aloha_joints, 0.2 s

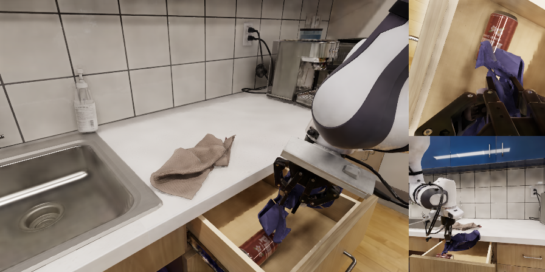R joints 2 7 2 -151 34 171 39, 481 13 193, 25 12 -96, 91 33 27, 23. Camera 282 413 542, 71 -58 -41, -64 -77 -1
[0.033, 0.117, 0.040, -2.640, 0.588, 2.985, 0.675, 0.27]

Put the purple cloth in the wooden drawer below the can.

[-0.113, 0.246, 0.152, -2.574, 0.755, 3.041, 0.347, 0.00]
